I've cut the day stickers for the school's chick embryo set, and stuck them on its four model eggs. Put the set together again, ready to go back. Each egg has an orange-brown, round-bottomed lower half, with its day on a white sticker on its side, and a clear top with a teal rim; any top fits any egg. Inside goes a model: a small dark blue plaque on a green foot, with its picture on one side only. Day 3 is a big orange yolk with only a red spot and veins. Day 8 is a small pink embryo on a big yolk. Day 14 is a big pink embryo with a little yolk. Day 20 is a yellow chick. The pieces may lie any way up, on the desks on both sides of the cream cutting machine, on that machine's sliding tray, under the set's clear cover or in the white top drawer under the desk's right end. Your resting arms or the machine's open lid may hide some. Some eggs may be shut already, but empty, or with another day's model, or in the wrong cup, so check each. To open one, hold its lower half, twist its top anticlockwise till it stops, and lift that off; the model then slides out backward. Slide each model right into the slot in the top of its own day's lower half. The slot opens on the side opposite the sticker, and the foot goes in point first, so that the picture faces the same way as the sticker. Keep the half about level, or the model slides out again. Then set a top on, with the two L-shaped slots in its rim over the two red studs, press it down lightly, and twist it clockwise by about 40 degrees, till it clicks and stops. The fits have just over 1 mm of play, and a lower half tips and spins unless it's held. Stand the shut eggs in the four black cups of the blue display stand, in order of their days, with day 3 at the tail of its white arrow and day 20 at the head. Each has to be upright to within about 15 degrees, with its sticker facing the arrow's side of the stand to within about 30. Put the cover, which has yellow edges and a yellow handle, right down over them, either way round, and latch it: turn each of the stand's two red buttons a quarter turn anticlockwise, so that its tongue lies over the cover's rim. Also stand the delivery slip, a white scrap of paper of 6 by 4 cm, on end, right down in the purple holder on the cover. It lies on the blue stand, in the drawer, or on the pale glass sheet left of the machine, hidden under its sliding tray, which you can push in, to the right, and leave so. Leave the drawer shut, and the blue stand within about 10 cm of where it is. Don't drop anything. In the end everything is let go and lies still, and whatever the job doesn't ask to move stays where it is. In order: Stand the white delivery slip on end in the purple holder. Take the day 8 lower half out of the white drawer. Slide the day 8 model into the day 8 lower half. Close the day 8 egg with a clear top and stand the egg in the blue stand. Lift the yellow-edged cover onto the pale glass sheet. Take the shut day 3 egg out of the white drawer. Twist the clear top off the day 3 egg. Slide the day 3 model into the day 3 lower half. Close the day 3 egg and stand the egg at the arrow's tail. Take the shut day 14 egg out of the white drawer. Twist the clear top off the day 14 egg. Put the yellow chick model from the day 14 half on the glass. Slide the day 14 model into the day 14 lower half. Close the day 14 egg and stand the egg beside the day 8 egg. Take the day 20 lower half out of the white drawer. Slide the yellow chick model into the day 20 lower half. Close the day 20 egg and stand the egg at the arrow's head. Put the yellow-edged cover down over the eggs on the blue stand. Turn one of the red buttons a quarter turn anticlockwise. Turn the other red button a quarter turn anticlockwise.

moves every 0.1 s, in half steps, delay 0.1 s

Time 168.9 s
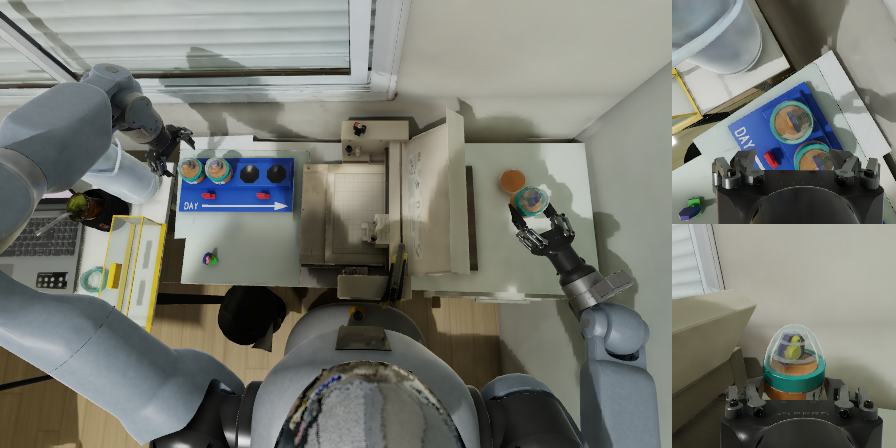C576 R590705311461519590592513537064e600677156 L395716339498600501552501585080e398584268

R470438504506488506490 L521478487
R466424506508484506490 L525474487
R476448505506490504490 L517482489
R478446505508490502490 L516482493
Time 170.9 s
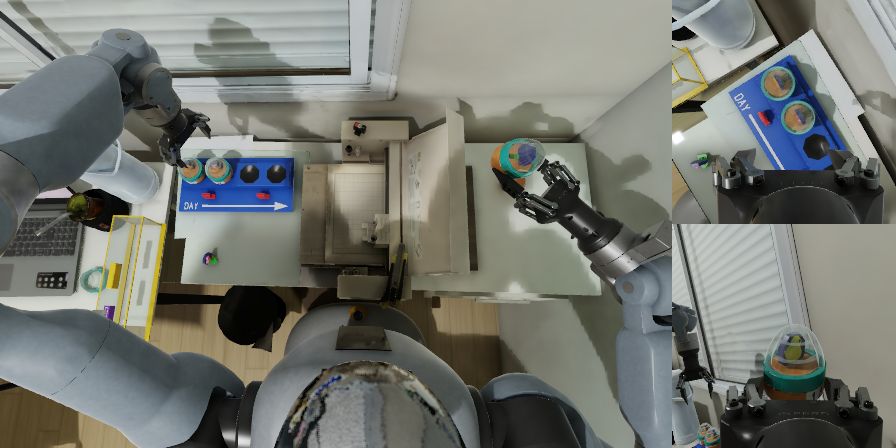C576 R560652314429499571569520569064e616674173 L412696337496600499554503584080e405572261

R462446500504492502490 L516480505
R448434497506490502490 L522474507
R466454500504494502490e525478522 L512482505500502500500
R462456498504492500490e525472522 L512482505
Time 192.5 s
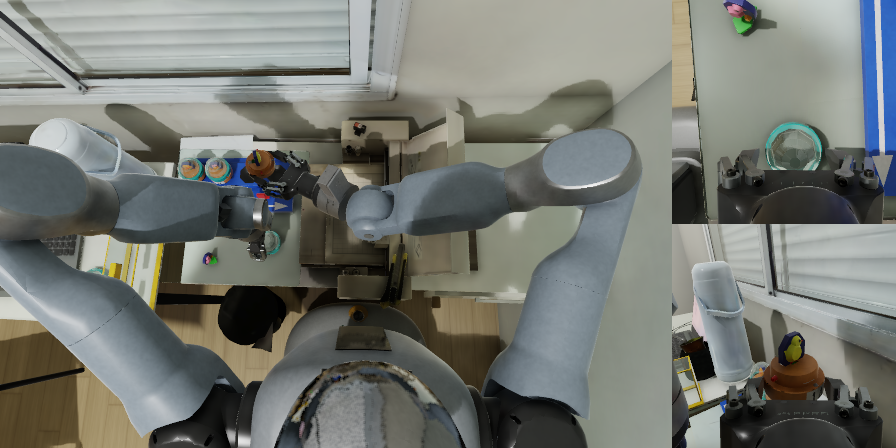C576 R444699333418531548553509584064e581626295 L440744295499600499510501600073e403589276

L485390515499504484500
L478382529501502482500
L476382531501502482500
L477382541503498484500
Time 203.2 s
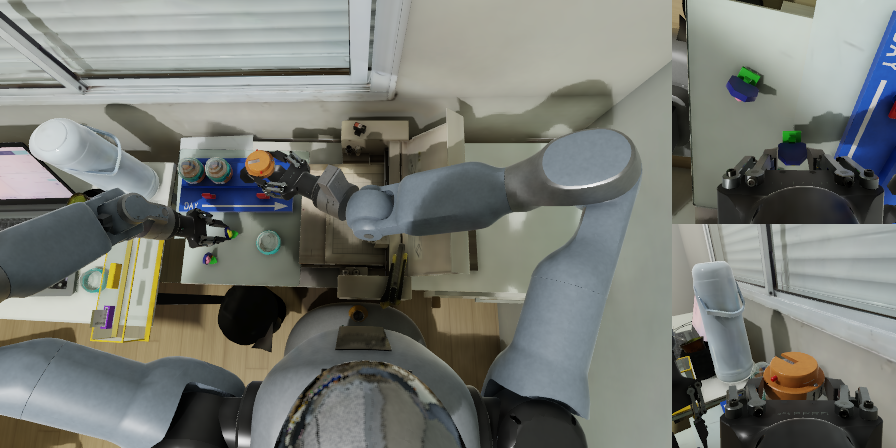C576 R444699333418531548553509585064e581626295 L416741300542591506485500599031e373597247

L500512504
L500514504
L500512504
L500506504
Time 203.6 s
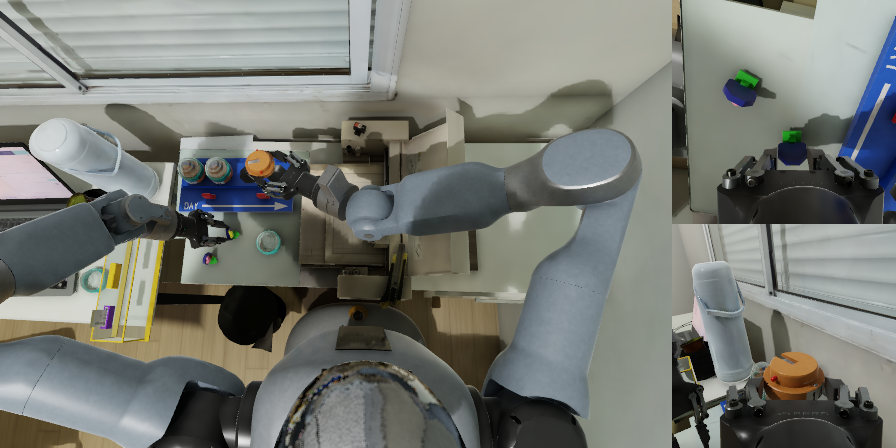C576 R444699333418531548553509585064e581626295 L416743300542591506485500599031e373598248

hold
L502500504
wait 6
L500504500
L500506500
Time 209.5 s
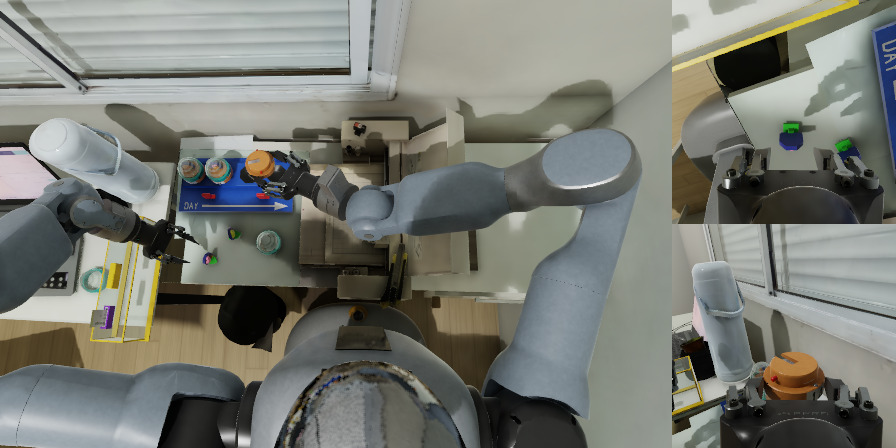C576 R444699333418531548553509585064e581626295 L397734287539591484538500592048e366604232

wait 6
L504518498500500496500
L508534494498498492500
L509530491498498494500
L506522496
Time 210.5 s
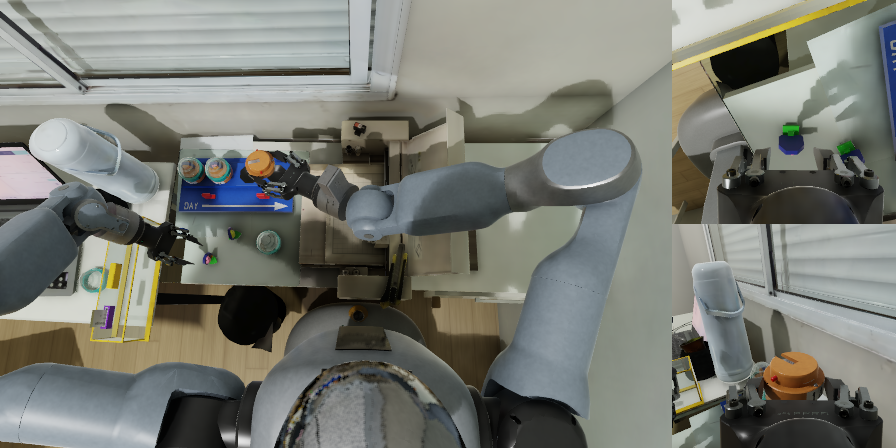C576 R444699333418531548553509585064e581626295 L398739285542589484537499593048e364609232

L510518499
L512520495e492522496
L512516495e494518496
L510514495
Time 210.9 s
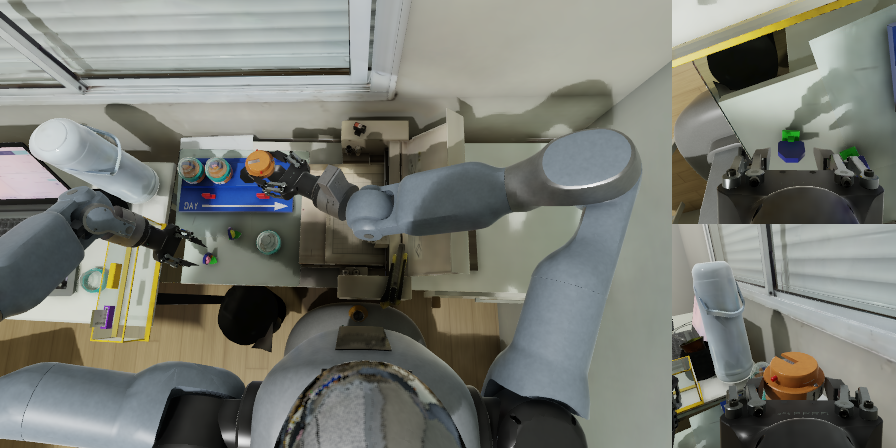C576 R444699333418531548553509585064e581626295 L400742286542589485537498593048e363612232

L508512496
L508510494
L508510496
L508510496
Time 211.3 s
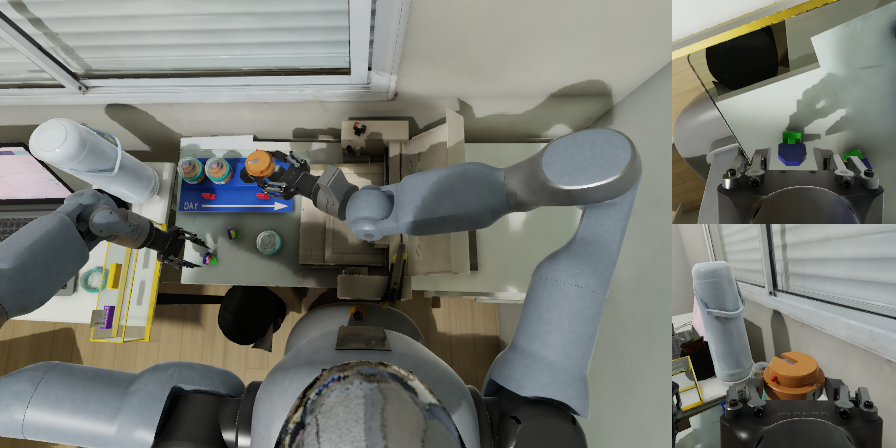C576 R444699333418531548553509585064e581626295 L401744285542589485537498593048e363613232

L506506496
L504502496
hold
hold
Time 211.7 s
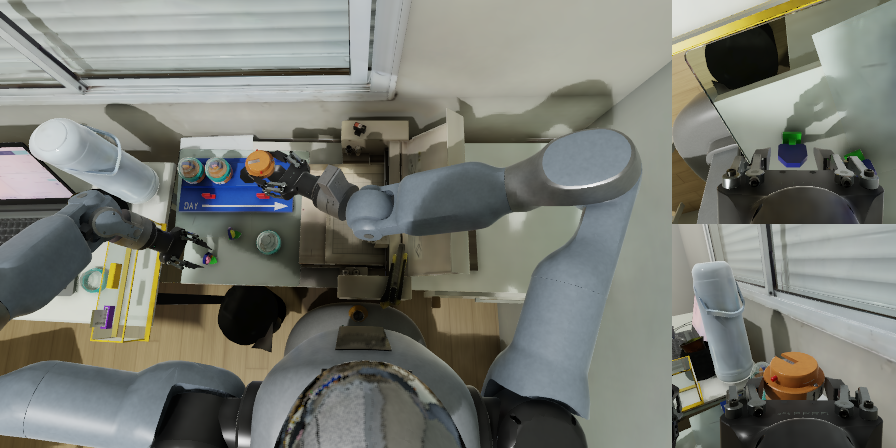C576 R444699333418531548553509585064e581626295 L401745285542589484538498593048e363614233

hold
L502500498500500500460
L502500500500500500460
L500500498500500500462
L500500500500500500470
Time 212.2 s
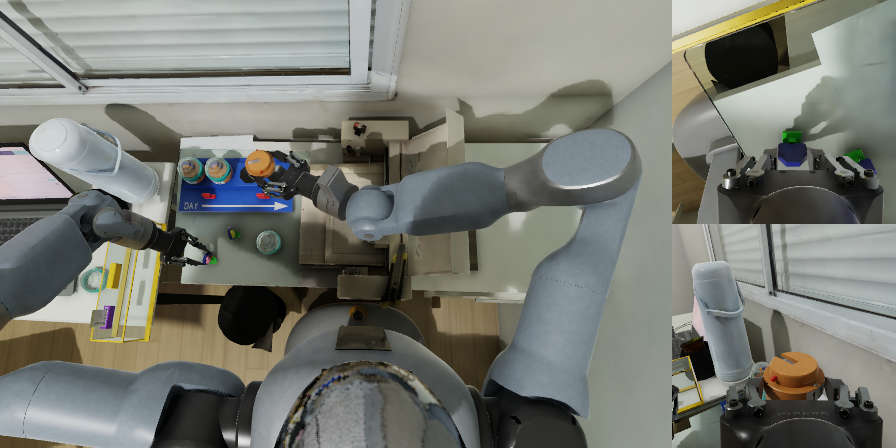C576 R444699333418531548553509585064e581626295 L402745285542589484538498593031e363614233

L500500500500500500470
L500500500500500500470
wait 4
L500470500
L502440502
L511410525500490500490
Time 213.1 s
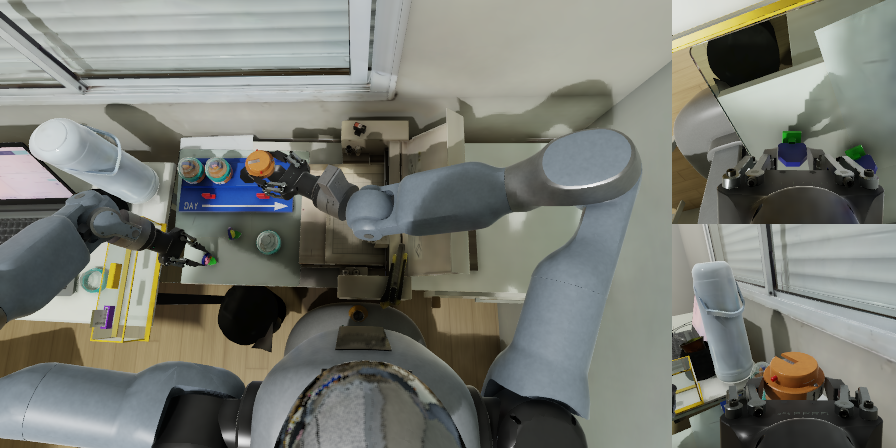C576 R444699333418531548553509585064e581626295 L402742284543589484537499593031e363612232

L520400537498482498490
L525404552498480500490
L528410560498480500490
L532410566498480500490
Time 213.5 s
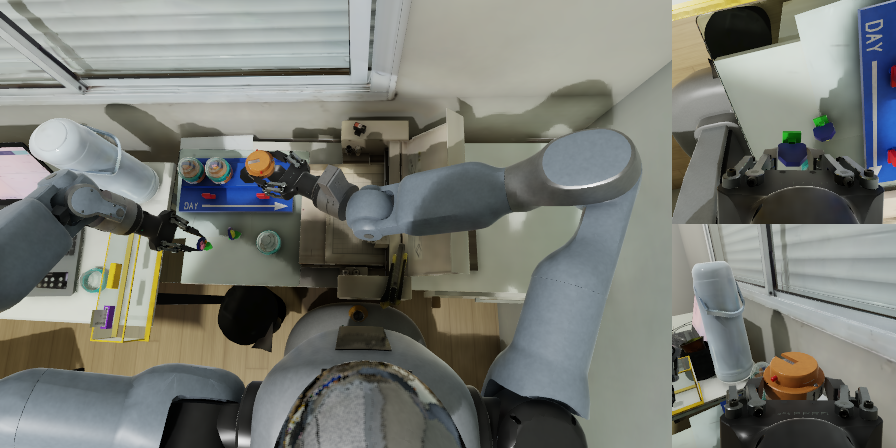C576 R444699333418531548553509585064e581626295 L406723292545588488525500597031e367600231

L528408568498480502490
L524408568498478506490
L524406568498478506490
L528408568500478506490
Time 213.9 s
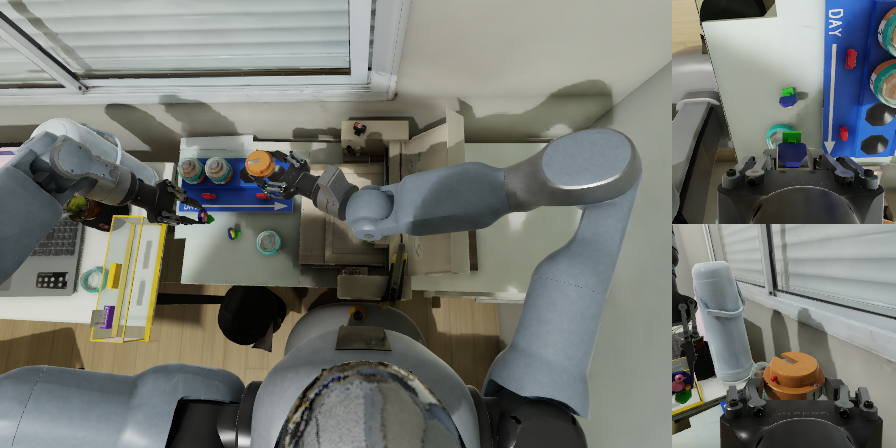C576 R444699333418531548553509585064e581626295 L413705305546589493509504600031e372591234

L530410570500478508490
L538414570497478510490e556440533
L544420573497478512490e564440542
L542450561497480510490
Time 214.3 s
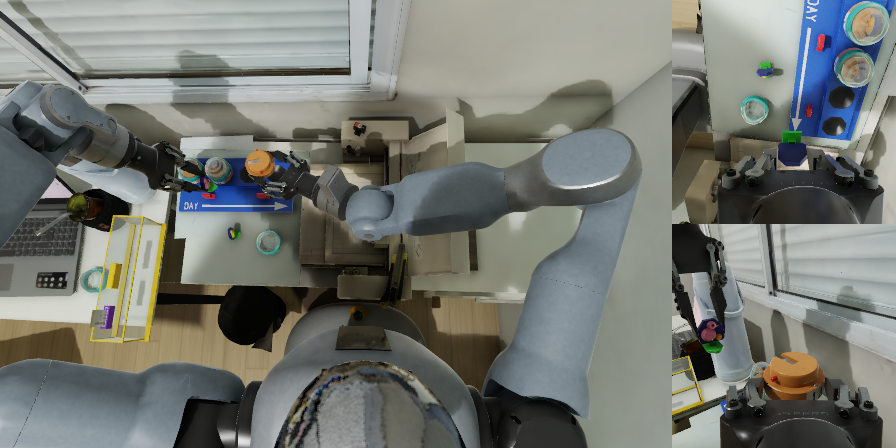C576 R444699333418531548553509585064e581626295 L420688319541591498492506599031e381581238

L539474544500486506490
L532488532498488506490
L528488528500492506490
L519492521500496504490
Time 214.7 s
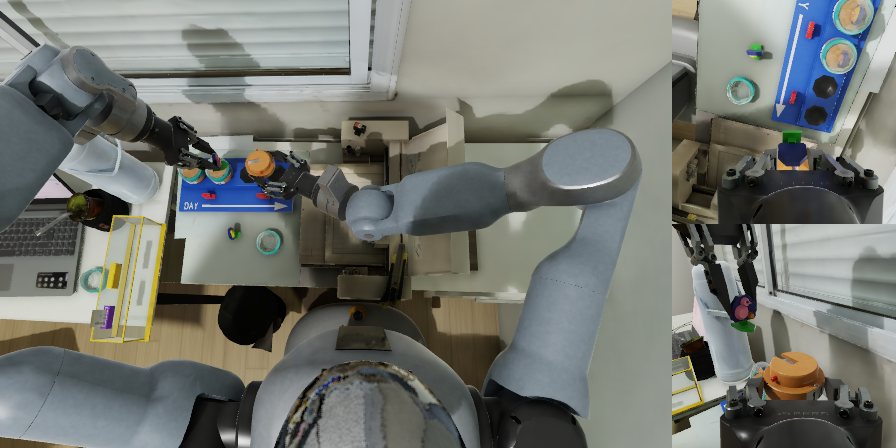C576 R444699333418531548553509585064e581626295 L428682328536593501480506598031e389575245

L513504511
L512510507
L514512503
L514510501
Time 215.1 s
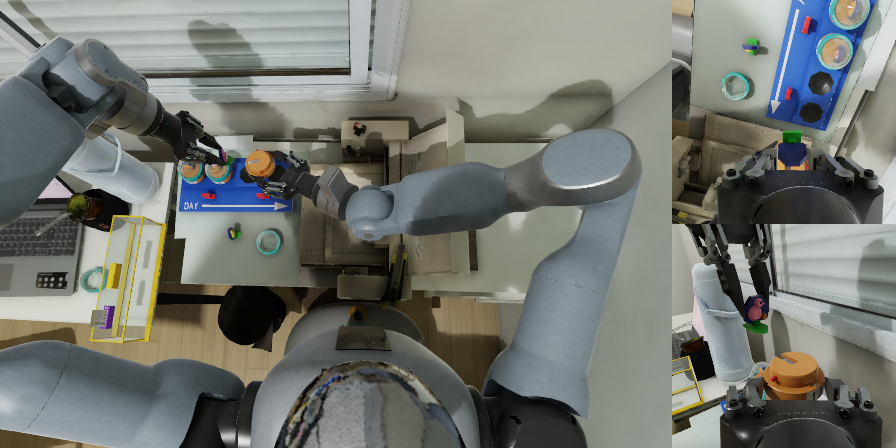C576 R444699333418531548553509585064e581626295 L430683329536593501479506598031e391575247

L512508501
L512508501
L512508501
L512508501
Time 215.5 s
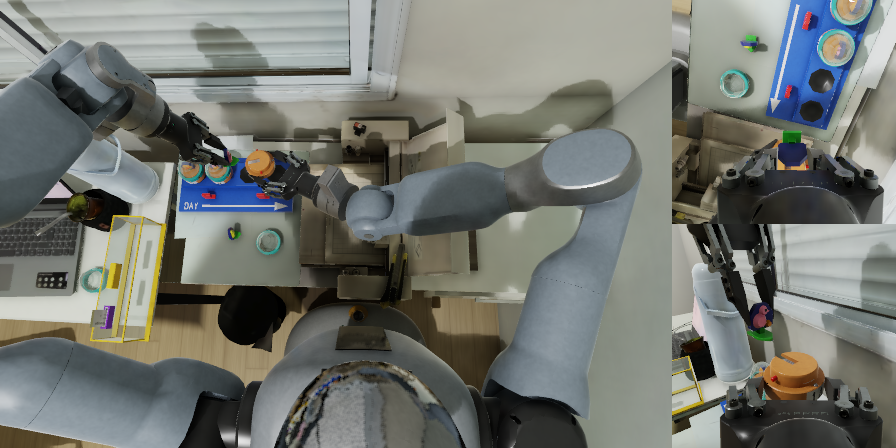C576 R444699333418531548553509585064e581626295 L432685329536593501479506598031e391575248

L508504500
L506502500
hold
hold
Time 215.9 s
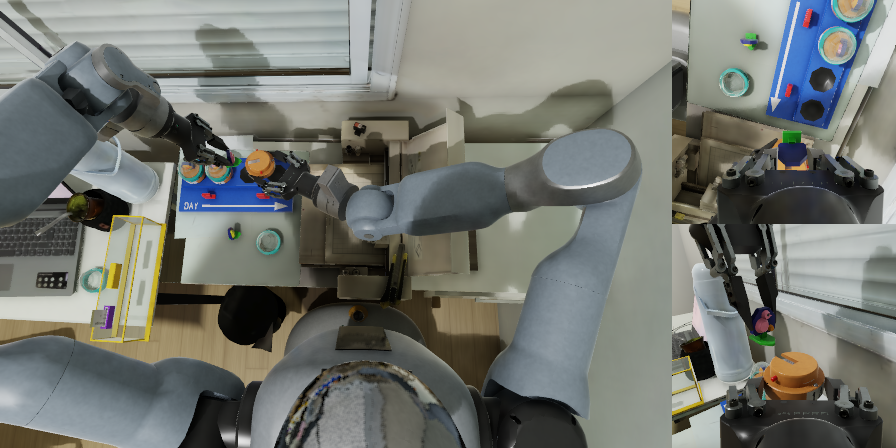C576 R444699333418531548553509585064e581626295 L433686329536593501480506598031e391575249

hold
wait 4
L502504498502498498490
L506508496
L506508494500498496490
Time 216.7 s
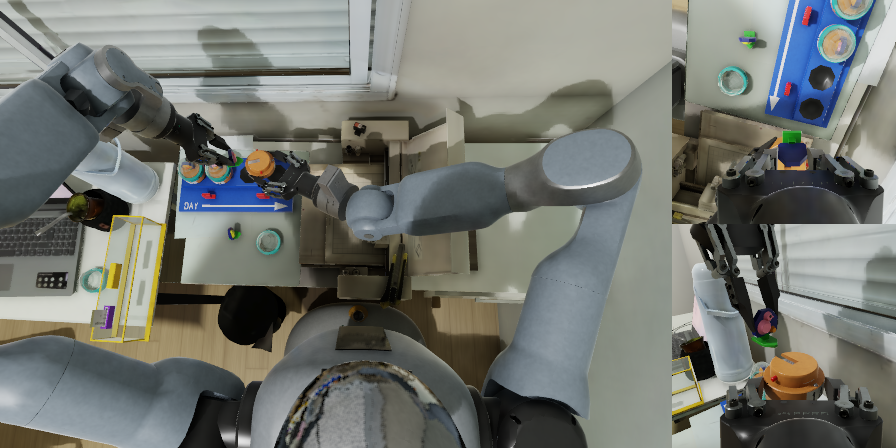C576 R444699333418531548553509585064e581626295 L434687329536593502479506598031e391575249

L504508494
L502506496502498496490
L502510496
L502510498
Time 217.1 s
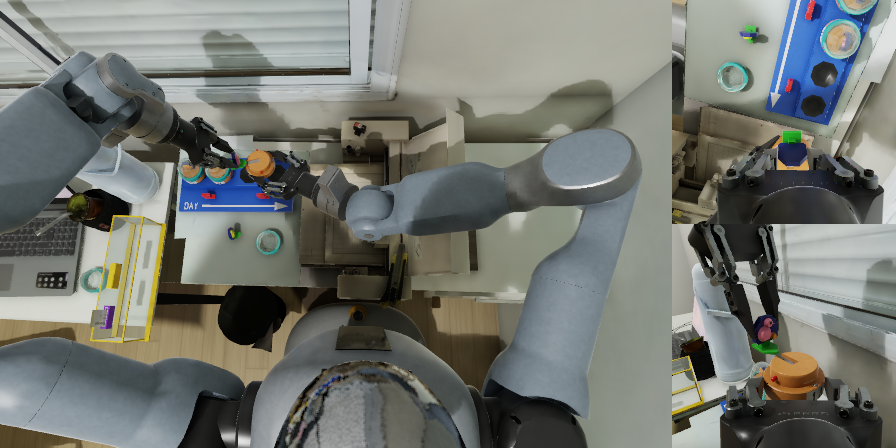C576 R444699333418531548553509585064e581626295 L435688329538593503478505597031e390576248

L504506500
L504508500
L506508500
L506508500
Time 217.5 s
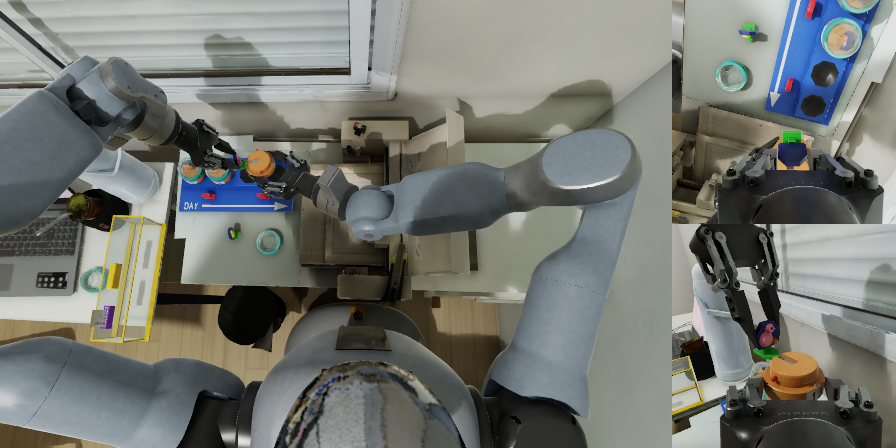C576 R444699333418531548553509585064e581626295 L436689329538592504478505597031e389577249

L508502500
L510502501
L508500500
L508500500
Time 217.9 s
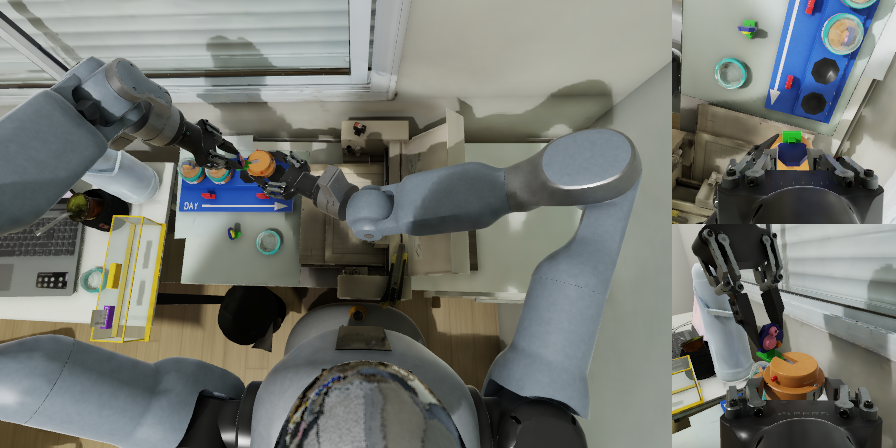C576 R444699333418531548553509585064e581626295 L437690329538592504478505597031e390577249

L510500503
L512500503
L512500503
L508500500
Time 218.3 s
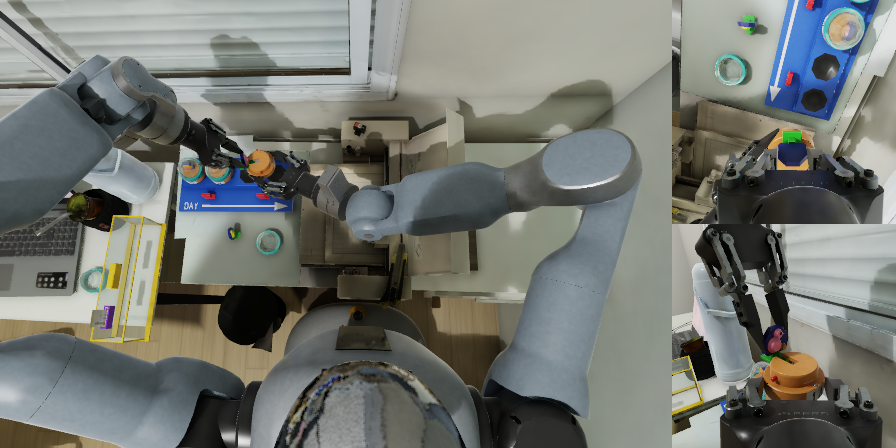C576 R444699333418531548553509585064e581626295 L439690330538592504478505597031e391576250

L508502500
L510502503
L512502503
L510502501
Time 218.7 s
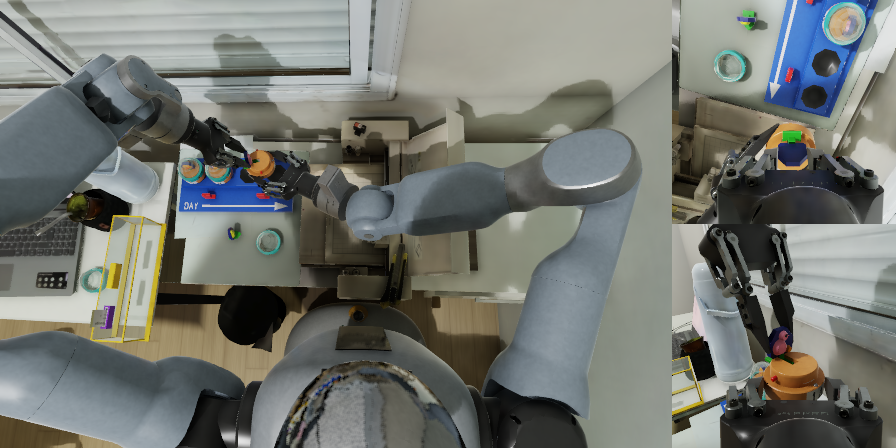C576 R444699333418531548553509585064e581626295 L441690330538592504478505597031e391576251

L510502501
L510502501
L512502501
L510502501
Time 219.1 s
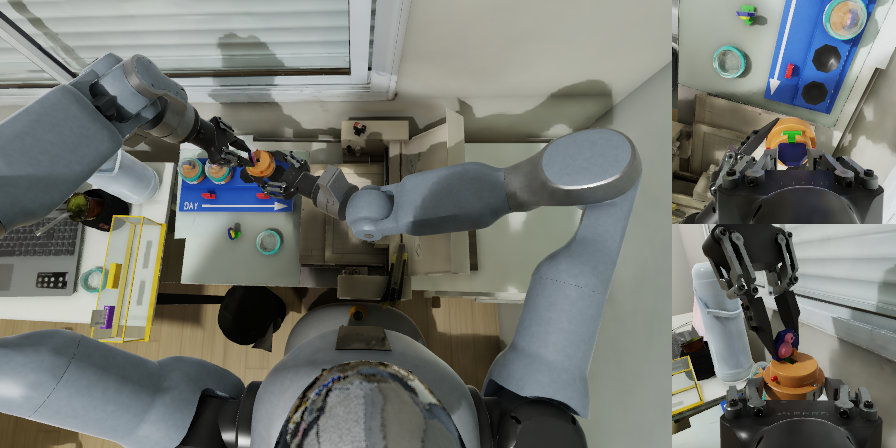C576 R444699333418531548553509584064e581626295 L444690331538592504478505597031e392576252

L510502501
L510502503
L512502501
L508502500
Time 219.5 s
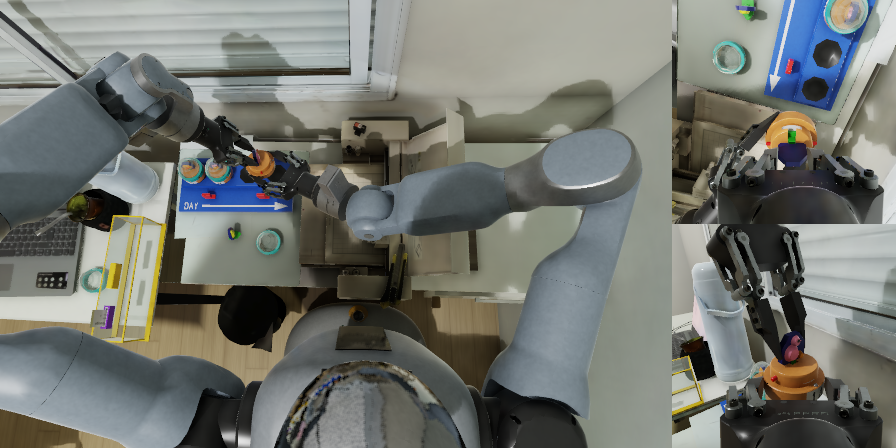C576 R444699333418531548553509584064e581626295 L446690331538592504478505597031e393576253

L504500500
hold
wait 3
L502500500498502500540
L502500500498502500540
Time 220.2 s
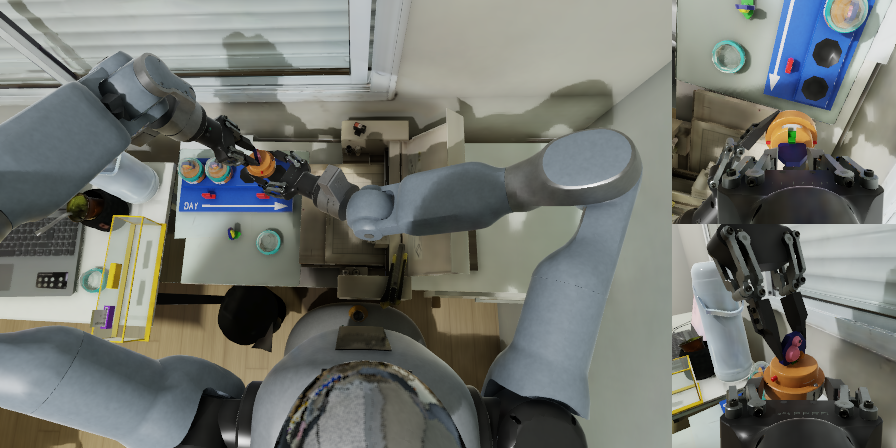C576 R444699333418531548553509584064e581626295 L446690331538592503478505597033e394576254

L500500500500500500540
L498498502502498500527
L498500500500500500514
L496502498500500502506
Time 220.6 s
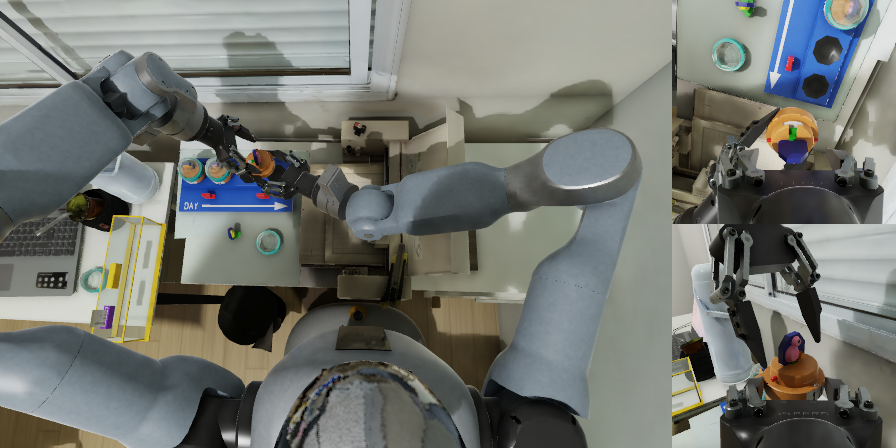C576 R444699333418531548553509584064e581626295 L447690331538592503479505598076e394576254

L496502502
hold
hold
hold
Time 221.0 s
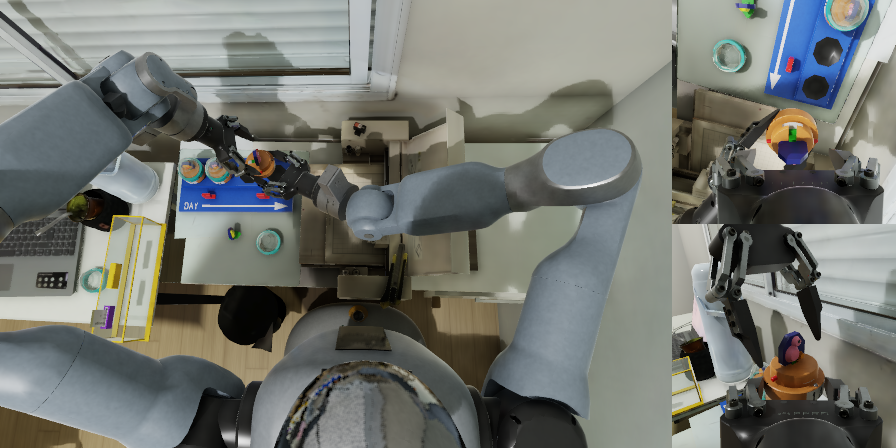C576 R444699333418531548553509584064e581626295 L446690331538592503478505598080e394575253

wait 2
L488474497500498500500
L476448495498494502500
L468454474500480506500
L463476454499468510500
L483494455496480506500
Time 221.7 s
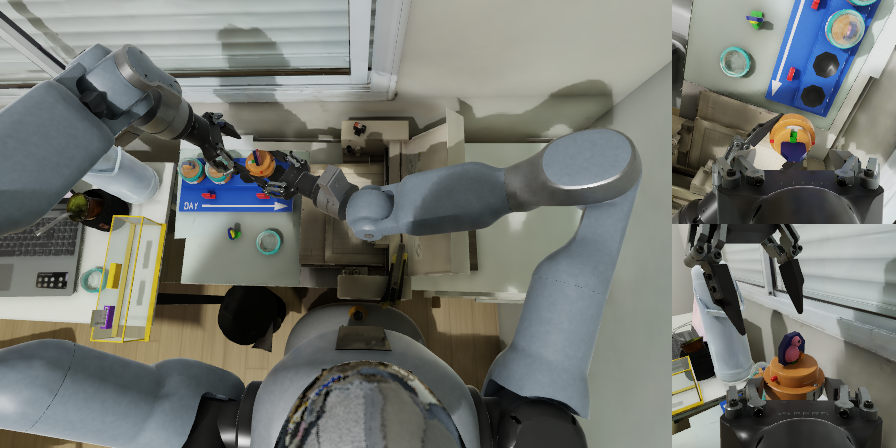C576 R444699333418531548553509584064e581626295 L441683328533594507468505595080e393572246

L495504454496482506500
L493510443498470508500
L506516432498466508500
L518520435496466506500e542456461
